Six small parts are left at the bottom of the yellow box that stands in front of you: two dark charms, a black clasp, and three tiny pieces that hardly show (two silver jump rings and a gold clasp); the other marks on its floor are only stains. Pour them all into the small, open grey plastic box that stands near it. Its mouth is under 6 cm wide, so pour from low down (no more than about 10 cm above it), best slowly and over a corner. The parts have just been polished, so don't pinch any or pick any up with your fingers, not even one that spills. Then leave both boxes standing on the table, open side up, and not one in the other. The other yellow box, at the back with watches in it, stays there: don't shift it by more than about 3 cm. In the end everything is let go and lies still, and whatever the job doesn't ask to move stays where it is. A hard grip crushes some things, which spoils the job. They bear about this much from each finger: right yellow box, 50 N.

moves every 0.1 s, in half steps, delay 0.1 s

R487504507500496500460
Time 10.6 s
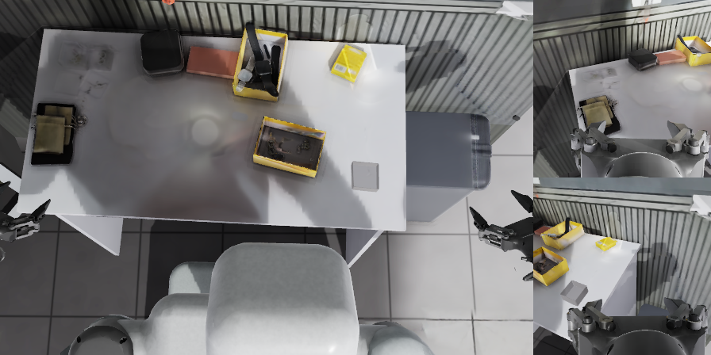C575 R612810326468559574592502538090e605775183 L390811330533560573591498459089e385777192

R477508512500490500460
R448516532500478498460e546454529
R425522547498470498471e567442551
R400534555492462497483
R389532569496458496492
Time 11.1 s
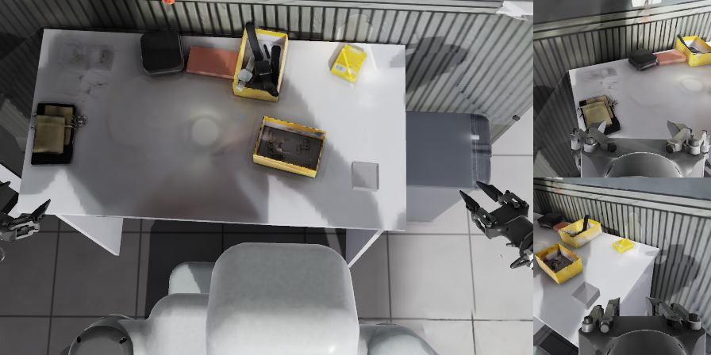C575 R600813334457559568585501553036e614768192 L390811330533560573591498459089e385777192

R382528576498454496500
R380526576496454498500e588472650
R380526576498454496500e577472666
R381530572496454496500
R379536570496454496500
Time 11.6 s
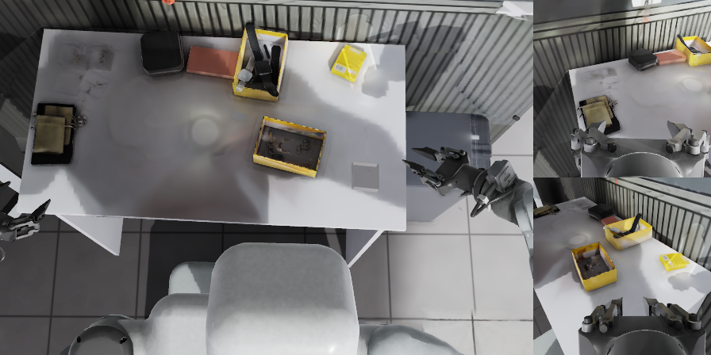C575 R572820352437562547560500580032e634763226 L390811330533560573591498459089e385777192

R377540568498452496500
R378550558496456496500
R380558554496460496500
R393562541496472498500
R408562530496484498500
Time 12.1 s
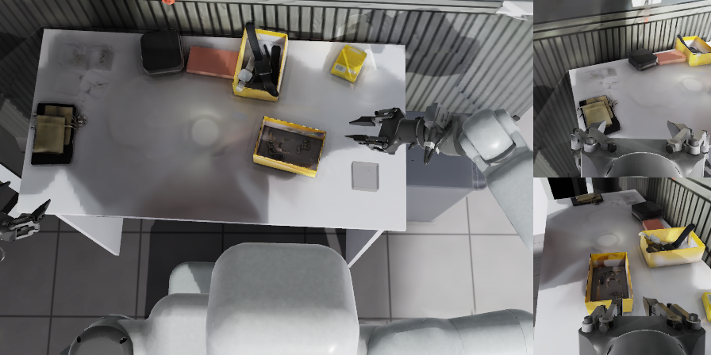C575 R544830369427565522528500596032e637760267 L390811330533560573591498459089e385777192

R437548516498494500500
R458532505
R482518501
R494508500
hold
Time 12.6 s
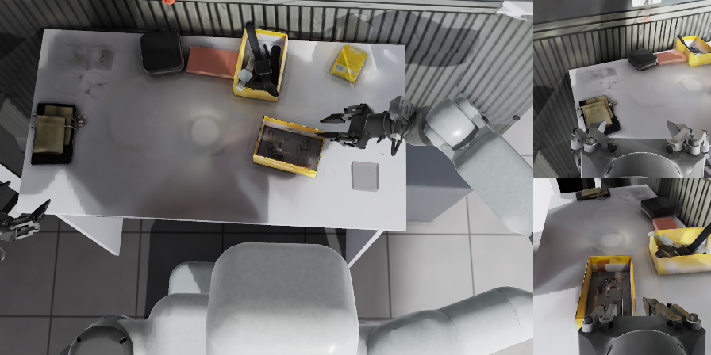C575 R533838372426565518523500597032e634762282 L390811330533560573591498459089e385777192

hold
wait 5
R494508504
R487514507
R471532510
R457544513
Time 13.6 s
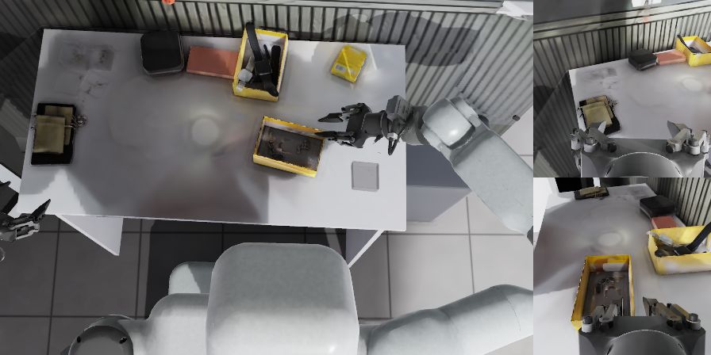C575 R531841373426565518524500597032e633762284 L390811330533560573591498459089e385777192

R453546509
R458538505
R470528504
R478520502
R490510501
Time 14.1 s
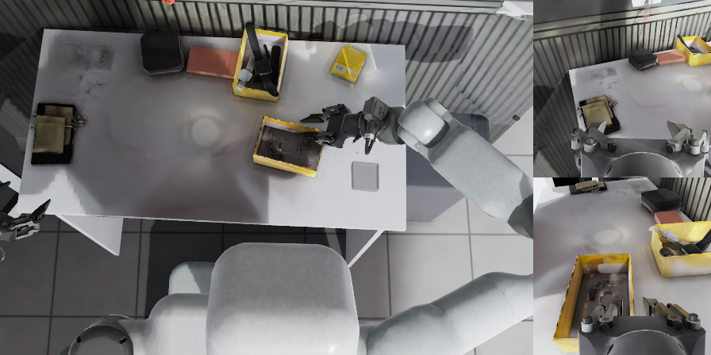C575 R522849376426565518524500597032e629765292 L390811330533560573591498459089e385777192

R496502500
hold
hold
R500500500500500500469
R500500500500500500469
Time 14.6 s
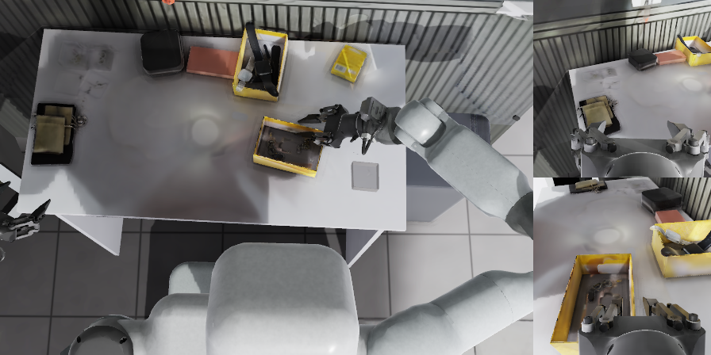C575 R521850376426565517524501597026e628766293 L390811330533560573591498459089e385777192

R500500500500500500481
hold
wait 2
R502486500
R502474500
R510440497507492492499
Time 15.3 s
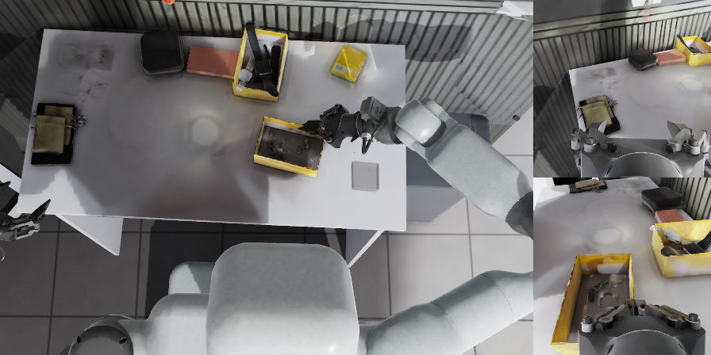C575 R521850376426565517524501597002e628765293 L390811330533560573591498459089e385777192

R520416495511484483499
R530410500522476475499
R534420498528470470499
R541432493530468468499
R543438493532468470499
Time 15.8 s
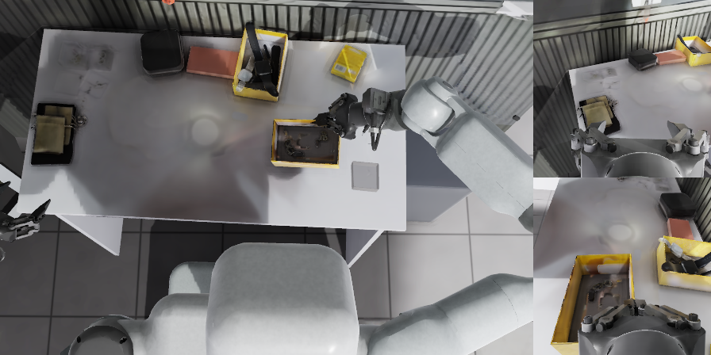C575 R528833374439578514502483599002e630757289 L390811330533560573591498459089e385777192

R547446491534468472499
R549452487536468474499
R551456485538470477499
R553460486538470477499
R553466484540470479499
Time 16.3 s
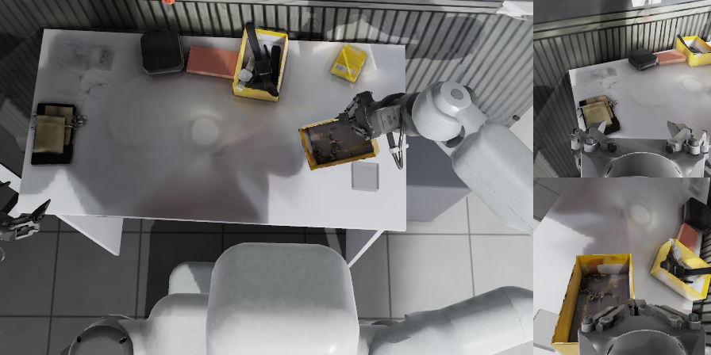C575 R541822371454585525466457584002e634754279 L390811330533560573591498459089e385777192

R553470486541472481499
R553476486543474485499
R549480485543472487499
R543488485539478491499
R537492489532482494499
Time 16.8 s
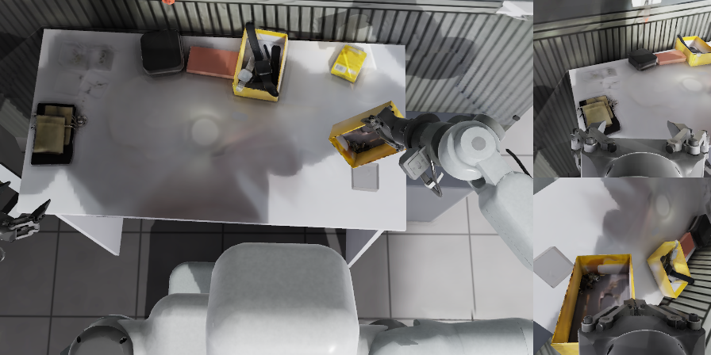C575 R552816368458580543439440552002e639758260 L390811330533560573591498459089e385777192

R525500490520488497499
R517502493512494499499
R506502494506498498499
R502500496
hold
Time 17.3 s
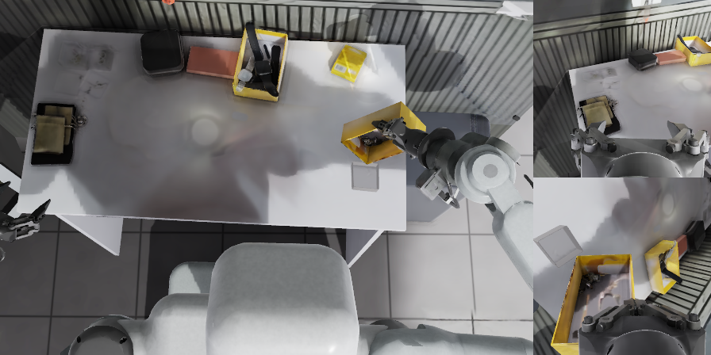C575 R557815366456573553433434534002e639763247 L390811330533560573591498459089e385777192

hold
hold
R500498496506496500499
R497496492510494499499
R494502478518490497499
R488502467526484498499
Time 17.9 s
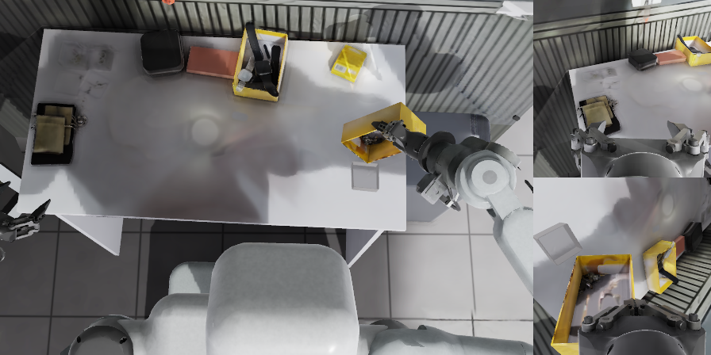C575 R556814366455570556431433527002e638764243 L390811330533560573591498459089e385777192

R493512461526484500499
R496516464526484500499
R498520466522488502499
R500518468518490503499
R502514474514492503499
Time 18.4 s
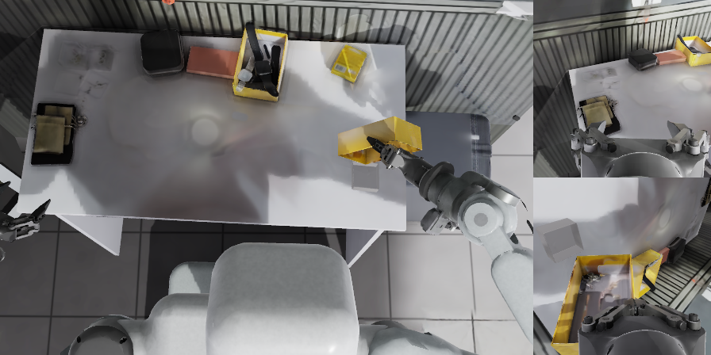C575 R554816358447555564428431499002e635768226 L390811330533560573591498459089e385777192

R504512478512494501499
R503508482514494501499
R501506482514494503499
R503508482512494503499e492490477
R505506484512494503499e493488481
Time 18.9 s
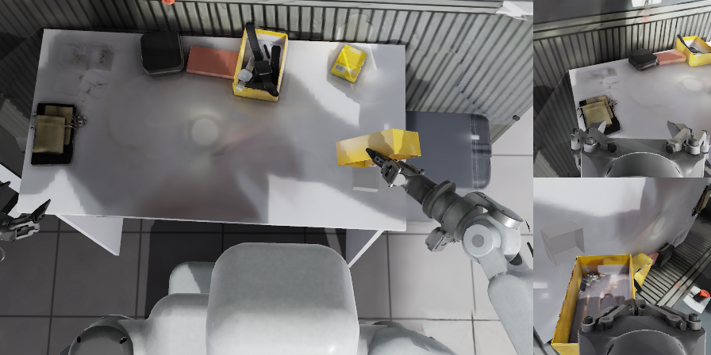C575 R554818353441545567429431484002e632769218 L390811330533560573591498459089e385777192

R507508484510494501499
R507506484512494501499
R507504484514494503499
R507506482512494503499
R507506484512496503499
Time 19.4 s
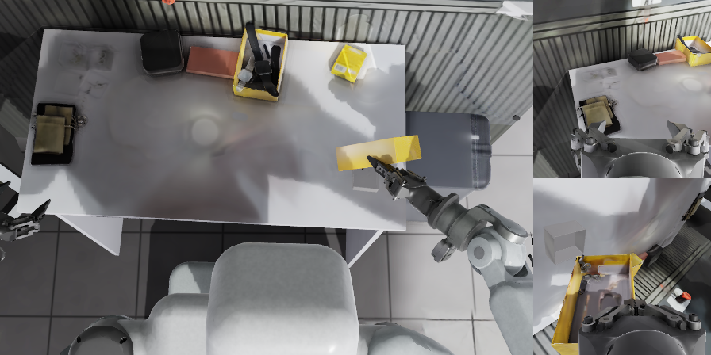C575 R555818349436536568432433471002e630768213 L390811330533560573591498459089e385777192

R507506486512496503499
R507508484512494503499
R509506485512494503499
R509508485512494503499
R509508485512494505499
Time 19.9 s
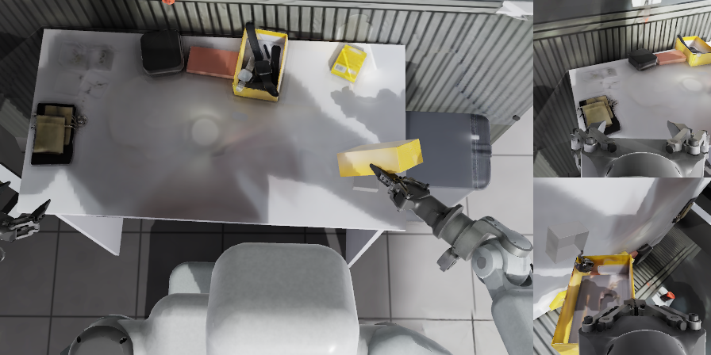C575 R556819345431526568435436459002e629768211 L390811330533560573591498459089e385777192

R509508485512494505499
R509508487512494503499
R507508488512492503499
R507508488514492503499
R507508488514494505499
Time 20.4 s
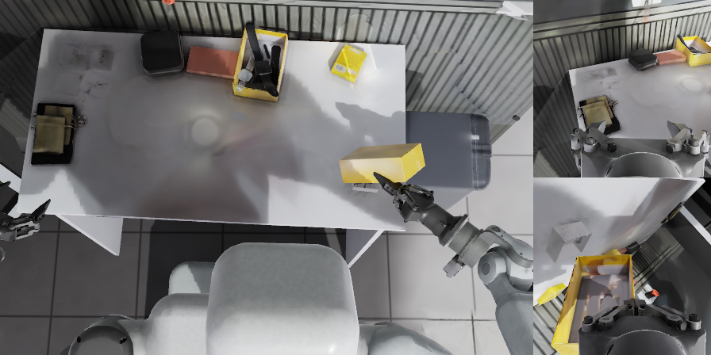C575 R558820341426515566440439447002e629768213 L390811330533560573591498459089e385777192

R507510486512494505499
R507510488512492503499
R507510488512492503499
R507510490512494505499
R507508492510496505499
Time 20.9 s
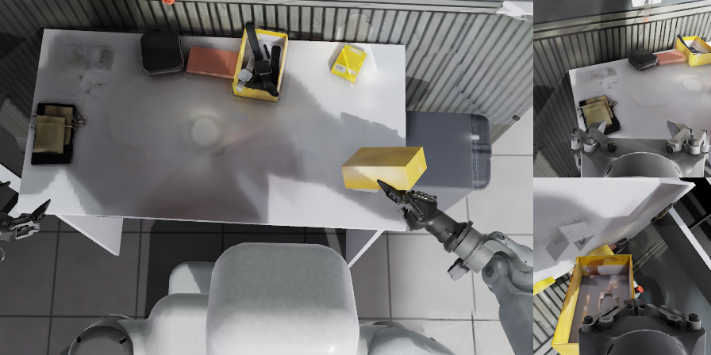C575 R559822338422504562446444437002e631770216 L390811330533560573591498459089e385777192

R504506496
R500502500
hold
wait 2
R498494506494502498499
R495492510490504495499
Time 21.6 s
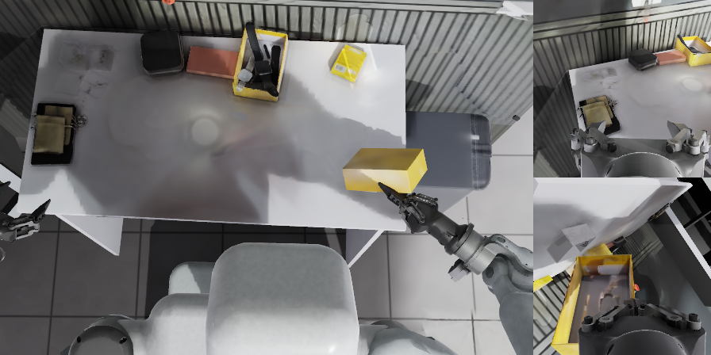C575 R560823337421503562447445435002e632770218 L390811330533560573591498459089e385777192

R489482517480510493499
R482478523469516490499
R476468528463520489499
R476468532457522489499
R472470530461520491499
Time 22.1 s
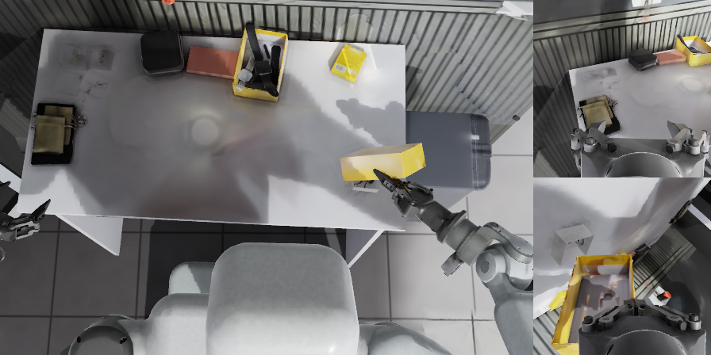C575 R557820344432528568435434462002e629768211 L390811330533560573591498459089e385777192

R470472528464518494499
R470482526464516496499
R470482528468514496499
R470486528468514496499
R470488526468514498499
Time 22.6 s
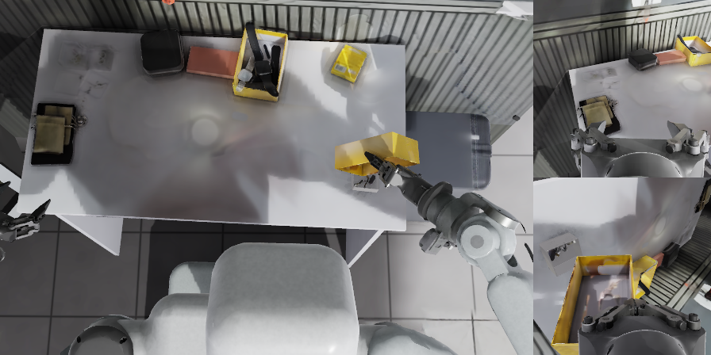C575 R553817352447555565429430501002e633767220 L390811330533560573591498459089e385777192

R466490528466516500499
R466494532464520502499
R463498536462520503499
R461500535457522507499
R461502537457524509499
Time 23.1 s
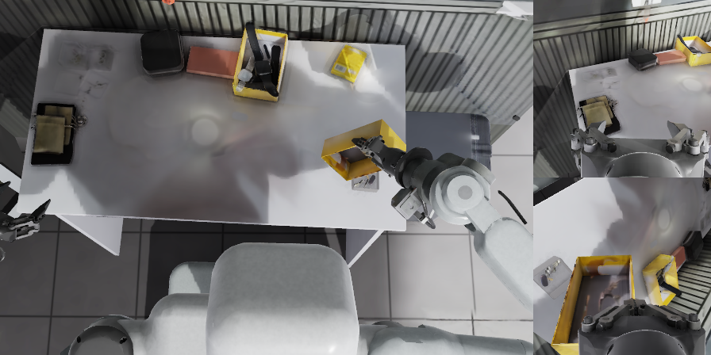C575 R546817359457575550436435542002e638762248 L390811330533560573591498459089e385777192

R461506537457524511499
R462512533459526513499
R464514534461526515499
R464518528461526519499
R466524528460530521499
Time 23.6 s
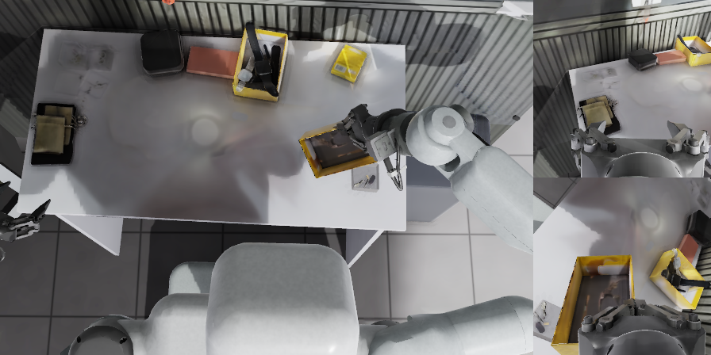C575 R537820367455585529461452579002e635755276 L390811330533560573591498459089e385777192

R466528524462530523499
R466530524464530526499
R470534522466532528499
R473536520466534530499
R473548516468534532499
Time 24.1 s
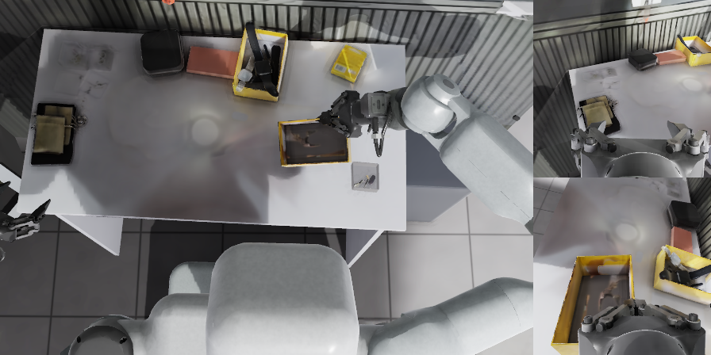C575 R529827372441579516496477597002e631757287 L390811330533560573591498459089e385777192

R471558516472534534499
R473578510478526529499
R476592506482520523499
R484582499489512511499
R492566495496504502499
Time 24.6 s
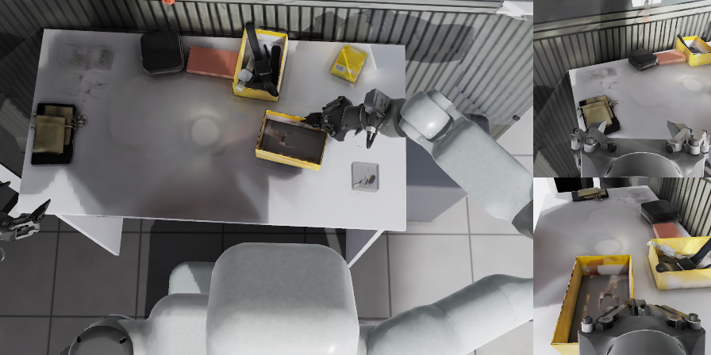C575 R522843376427565518523499597002e630764290 L390811330533560573591498459089e385777192

R494536498
R498524498
R500510500
R500504500
hold
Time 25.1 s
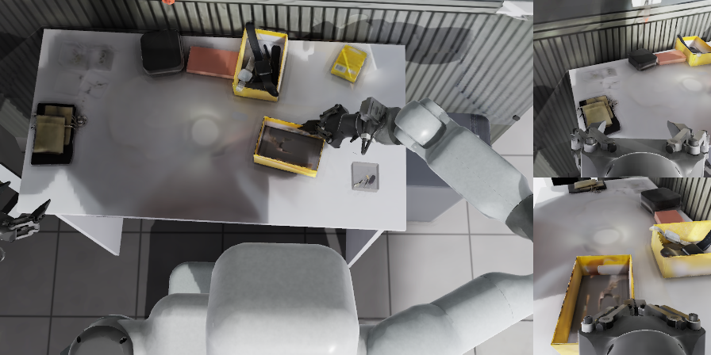C575 R521850376426565518524500597002e628767292 L390811330533560573591498459089e385777192

hold
R500502500500498500530
R500502500500498500530
R500500500498500500523
R500500498498500500506
hold
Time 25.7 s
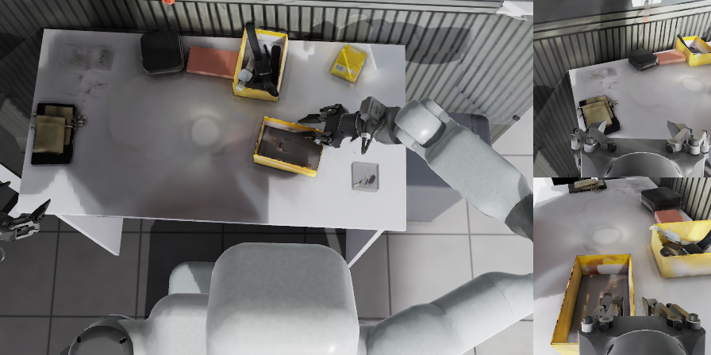C575 R521850376426565518524500597030e628767292 L390811330533560573591498459089e385777192

hold
hold
R508488499
R518476495
R539442493
R553414492
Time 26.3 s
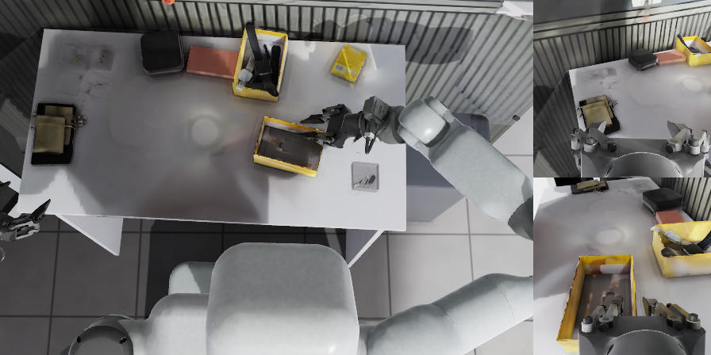C575 R522848375426566517523501597031e629766291 L390811330533560573591498459089e385777192

R552394498
R546392497
R528416500
R516444503
R506474498
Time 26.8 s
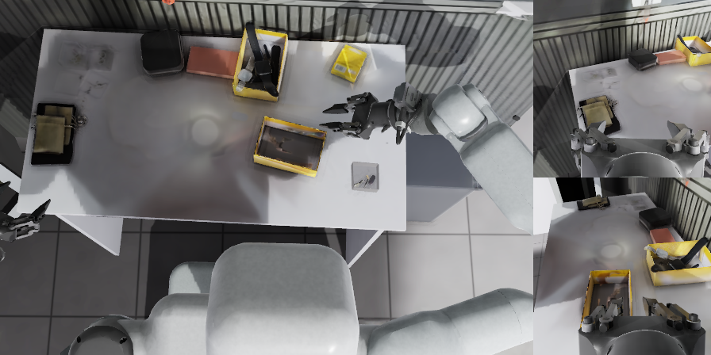C575 R533826373427566517523501597031e634761280 L390811330533560573591498459089e385777192

R504488500
hold
hold
hold
hold
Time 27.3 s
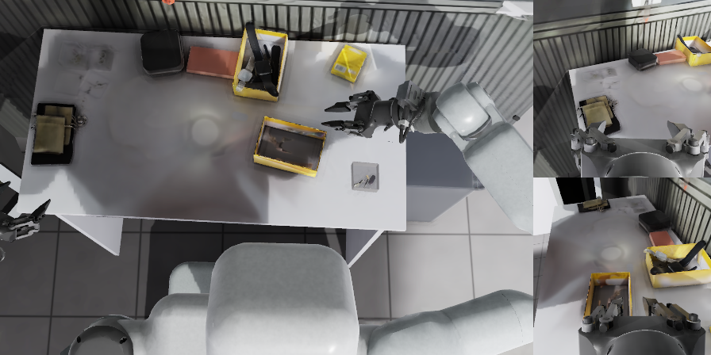C575 R534824373426566517524501597031e634760279 L390811330533560573591498459089e385777192

hold
hold
hold
hold
hold
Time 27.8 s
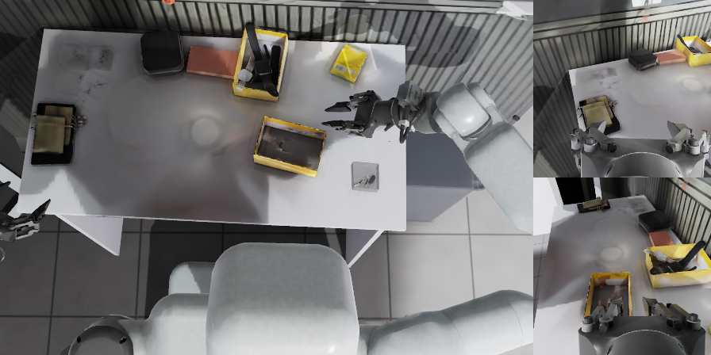C575 R534824373426566517524501597031e634760279 L390811330533560573591498459089e385777192

hold
hold
hold
hold
hold
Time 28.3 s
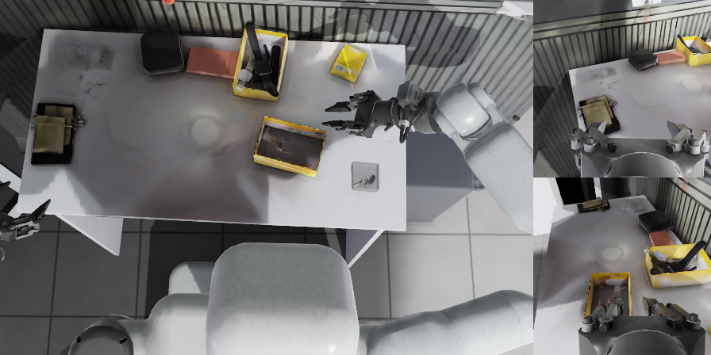C575 R534824373426565517524501597031e634760279 L390811330533560573591498459089e385777192

done
